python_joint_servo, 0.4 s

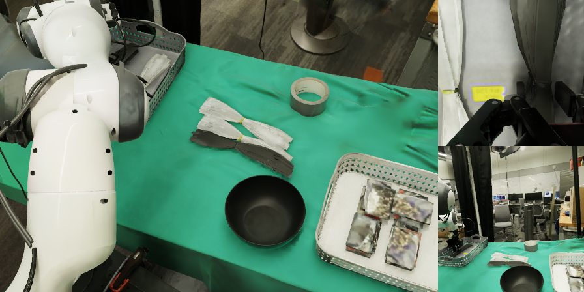R joints 36 59 16 -66 -19 122 42, 537 541 7, 2 -5 -100, -21 98 -5, 36. Camera 10 -227 961, 45 32 -83, 58 -82 0
arm.servo_j([0.621, 1.024, 0.283, -1.151, -0.329, 2.132, 0.729])
arm.gripper.move(0.036)

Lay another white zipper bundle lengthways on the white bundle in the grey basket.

arm.servo_j([0.611, 0.965, 0.292, -1.179, -0.319, 2.099, 0.732])
arm.gripper.move(0.066)
